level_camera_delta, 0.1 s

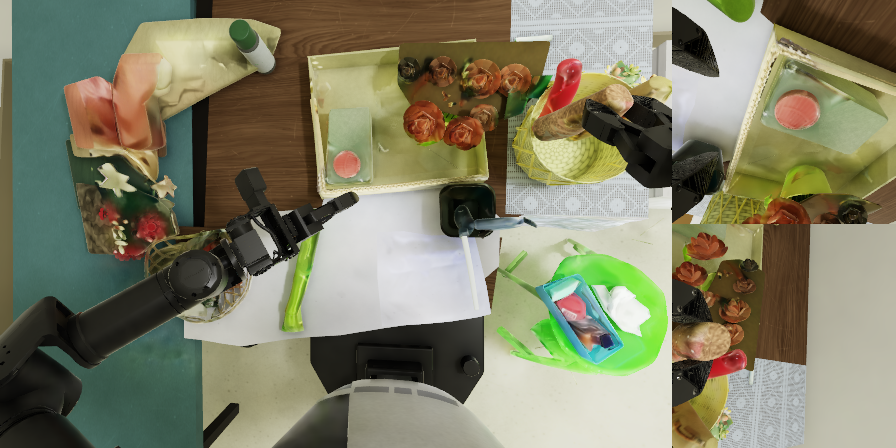R 292 597 182, -21 71 67, 98 13 17, 31. L -105 803 54, 53 77 34, 69 -63 35, 75. Camera 934, -15 99 2, 99 15 0

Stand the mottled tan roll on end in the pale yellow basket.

R500500500500500500493 L492503496499505505501
